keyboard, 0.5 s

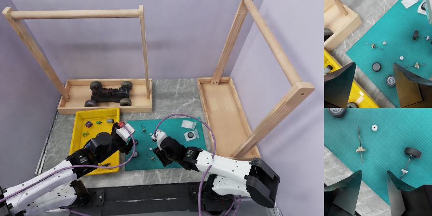R 12 894 329, -51 73 46, 67 0 74, 44. L -142 772 376, 57 36 74, 73 19 -66, 65. Camera 972, 1 82 57, 100 -1 0

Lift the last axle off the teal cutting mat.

R> d23 f6 w30 k4 e10 l3 x1
